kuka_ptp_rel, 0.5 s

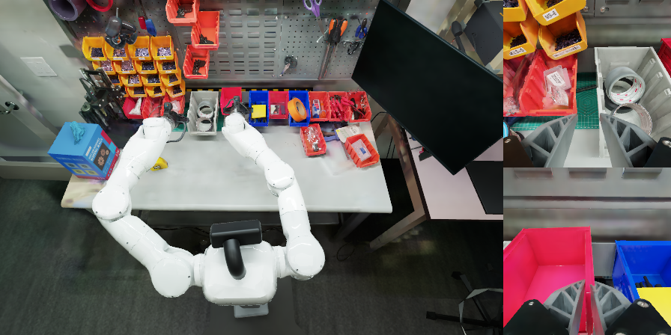R joints 2 -92 -9 -30 113 17 -40, 809 -47 163, 90 -10 -43, -11 -99 1, 3. L joints -27 -46 28 -71 -120 33 17, 721 247 218, 79 -12 -60, -15 -99 0, 22. Camera -153 -39 1189, 50 -3 -87, -10 -100 -2

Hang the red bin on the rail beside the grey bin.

R: PTP_REL {A1 -0.09, A2 1.24, A3 0.08, A4 -3.03, A5 0.24, A6 -0.26, A7 -1.80}
R: GRIP(0.0)
L: GRIP(21.9)
